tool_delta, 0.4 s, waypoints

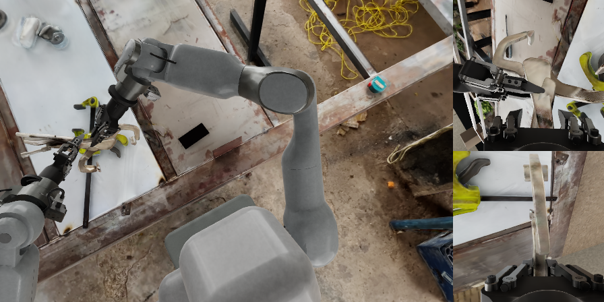R -383 836 273, -64 58 -50, 40 -30 -87, 17. L -409 816 264, 11 58 80, -51 73 -46, 55. Camera 1103, 0 96 28, 100 0 0

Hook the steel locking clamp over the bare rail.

R500501500500500500483 L500501414500500500501
